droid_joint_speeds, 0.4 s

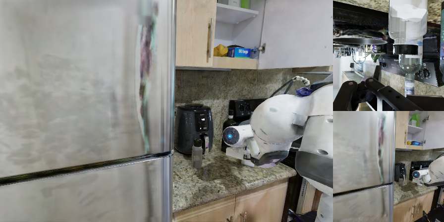R joints -61 -62 80 -165 -33 163 111, 436 -94 190, 45 -83 -34, 88 48 0, 88. Camera -182 647 525, 91 -36 -20, -37 -93 1

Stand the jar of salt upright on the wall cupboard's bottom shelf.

[-0.57, -0.18, 0.24, 0.10, -0.04, 0.45, 0.09, 0.00]
